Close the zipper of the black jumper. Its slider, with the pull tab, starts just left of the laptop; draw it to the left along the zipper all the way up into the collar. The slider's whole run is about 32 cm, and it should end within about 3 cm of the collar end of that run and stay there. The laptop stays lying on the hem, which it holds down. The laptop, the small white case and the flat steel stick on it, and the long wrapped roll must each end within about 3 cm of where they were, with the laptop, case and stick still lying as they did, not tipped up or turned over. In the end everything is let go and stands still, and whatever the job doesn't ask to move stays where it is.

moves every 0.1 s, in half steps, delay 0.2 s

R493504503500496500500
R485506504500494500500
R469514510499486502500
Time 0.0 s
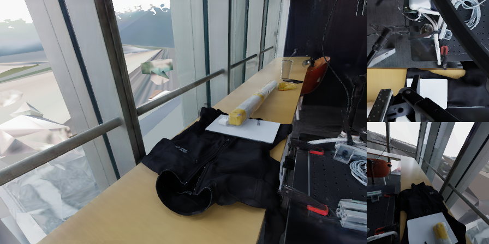C526 R619501385510599495445502417088e683439291

R453518516501480503500
R427532525501470503493
R405542532498462503493
R375560540497448505489
R351572548495438504495
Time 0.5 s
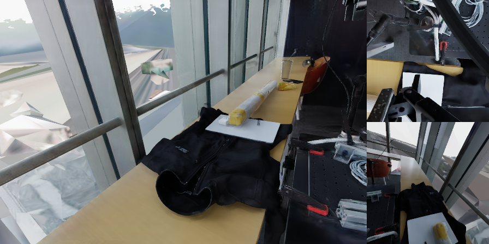C526 R612504387510599497454502411083e681437296

R324590558494426505489
R308604567492418504493
R296622574492412504484
R292638580493408503490
R299654580495406504484
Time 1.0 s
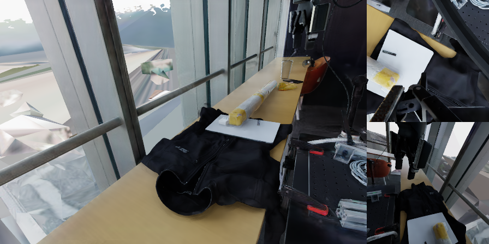C526 R584520394506600501496501400069e666430313

R309664580496408502492
R335664574498414503487
R355662566498420503494
R385642554498432503492
R406624545499440504500
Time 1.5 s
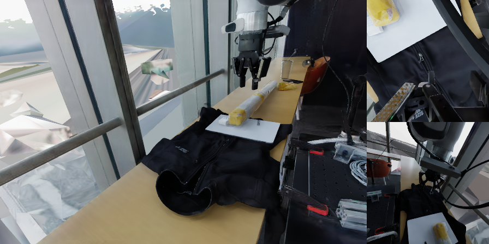C526 R551550404503600500552499414048e631431332

R427594535499454504495
R446572529498464506500
R461546522498474506500
R470530518498480506500
R477512513498488506500
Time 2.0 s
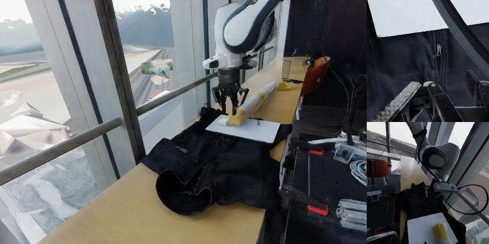C526 R538572410503600501577498436040e610442341

R480500511498494506500
R483494508498496506500
R485494507498498506500
R487494505498498506500
R488496504498498506500
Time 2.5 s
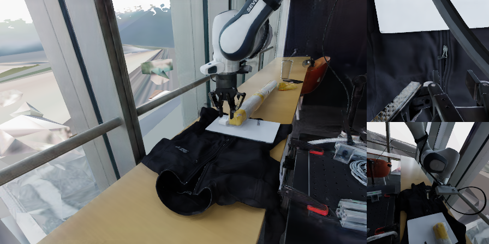C526 R536576411503600501580498441040e607444343

R489496505
R493498503
hold
hold
hold
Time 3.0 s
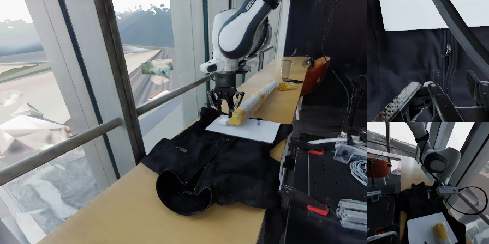C526 R534575412500600500581500441040e607444344

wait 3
R502506501
R503512499
R504530498
R507546497
R508572496498502499500
R511592495
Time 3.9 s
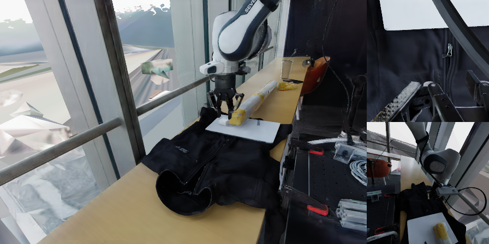C526 R534577412500600500581500441040e606446345

R511606495
R511612495
R508598496
R504582498
R499552502
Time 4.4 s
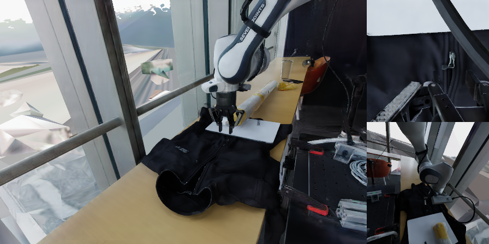C526 R536594411500600500580500440040e600452349

R495530504
R494510505
R495500504
R496496502502500501460
R497496501502500501460
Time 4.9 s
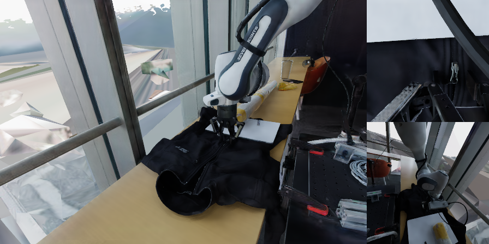C526 R536604411501600500580499440040e596458352

R498498499500500500463
R499498497500500500473
R498496499500500500481
R498496499500500500481
R498496499500500500481
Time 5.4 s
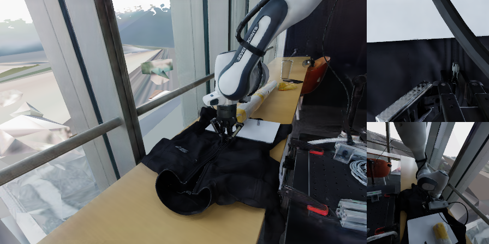C526 R536604411500600500580500440019e596458352

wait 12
R496496495
R493496493
R489496485
R483496479
R475494469
R468494458
R458494444
R452492433
R441492420
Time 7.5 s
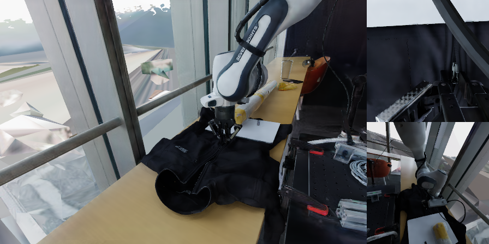C526 R533604407500600499581500441019e595458350

R435492411
R429492402
R424492395
R421494390
R419496388
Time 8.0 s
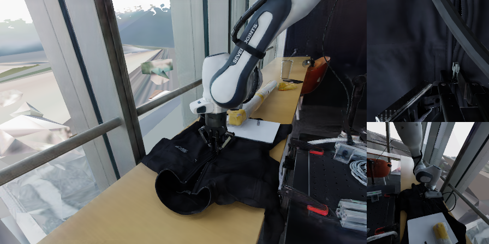C526 R521603391499600499581500441019e592458344

R419496388
R422496391
R427496399503502495490
R431498406503502495490
R440498418503500495490
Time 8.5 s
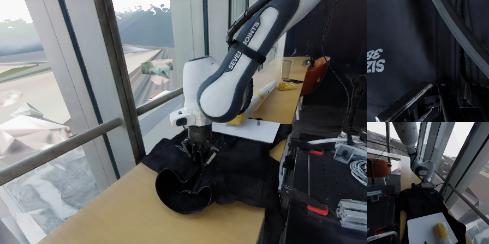C526 R504603368498600498581501441019e587460335

R445500428505500493490
R455500442505502493490
R464502453505502493490
R474502467505502493490
R481502478506502495490
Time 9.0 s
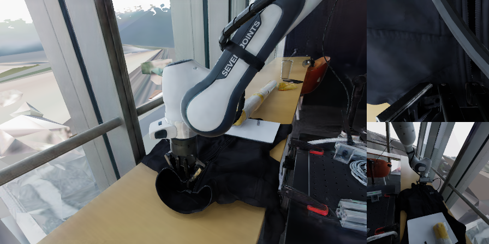C526 R492602352497600498581501441019e583463329

R489502485506500495490
R491502492506500495490
R497502498506500495490
R499502502506500495490
R502502504506502495490
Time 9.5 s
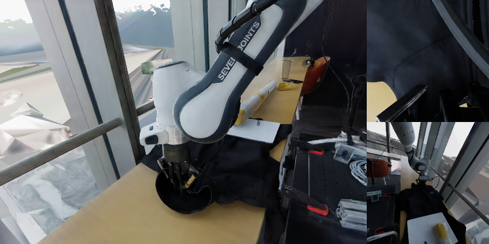C526 R488602347497600497581501441019e582465327

R503502507506502495490
R503502507506500495490
R503502507506500495490
R503502507506500495490
R503502507
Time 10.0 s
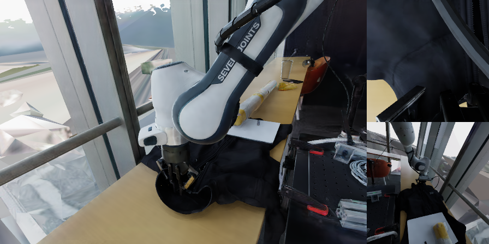C526 R488602346498600498580500441019e581465327

R503500507
R503500507
R504500505
R502500504
hold
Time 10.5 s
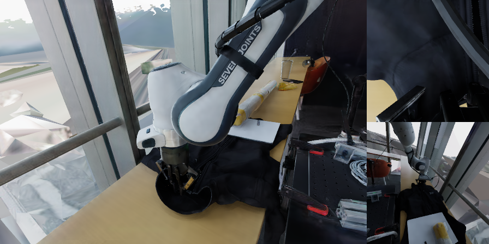C526 R488602347500600500580500441019e581466326

hold
hold
R499498502500500500521
R499498502500500500521
R500496500500500500520
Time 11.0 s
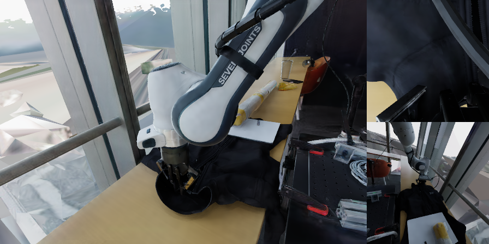C526 R489602347500600500580500441019e581466326

R502498497497500501512
R506492492498500499509
R506484492498500499506
R506456492498500499524
R507428490498500499519
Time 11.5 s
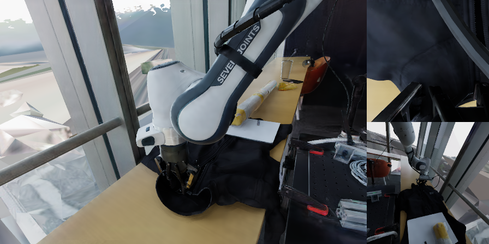C526 R488602348500600501580501441042e581465326

R511392488497500498537
R513366487497500498528
R516364487497500498525
R521374488497500498516
R522412486497500498508
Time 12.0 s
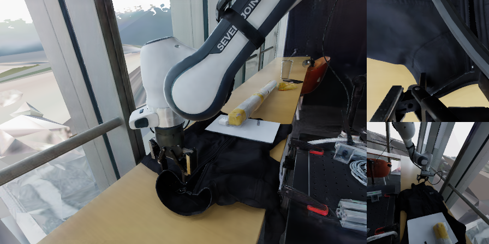C526 R486587349500600501580501441076e585460326

R525444485
R525478485
R523498487
R522506486
R521506488
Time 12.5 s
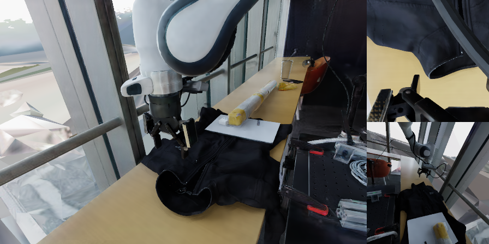C526 R486571349499600501580501440088e591452325

R519504486
R516502487
R513500487
R510496490
R506496492
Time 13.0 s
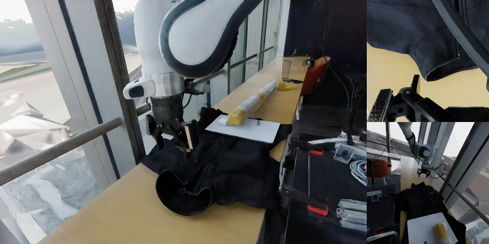C526 R488573348501600501580500440088e591452325

R502496494
R499498497
hold
hold
R497504501
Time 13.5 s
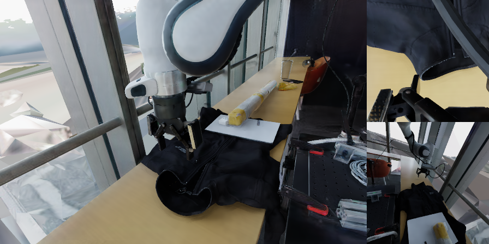C526 R489572347501600500581499441088e592451325

R496502502
R496502502
R496502502
R494502501
R497502501
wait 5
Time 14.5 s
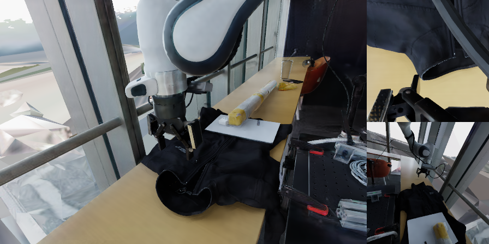C526 R489572347501600500580500441088e593451325

hold
hold
hold
hold
hold
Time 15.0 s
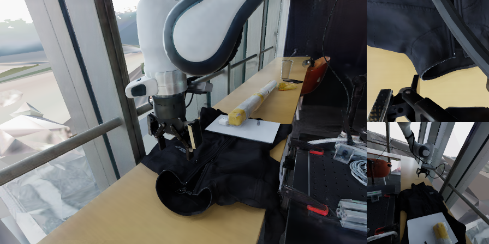C526 R489572347501600500580500441088e593451325

hold
hold
hold
hold
hold
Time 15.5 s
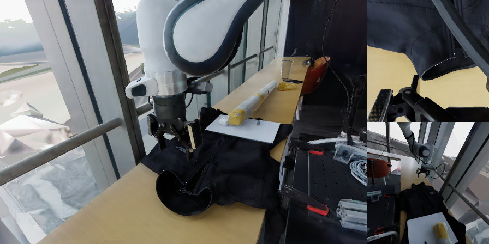C526 R489572347501600500580500441088e593451325

done
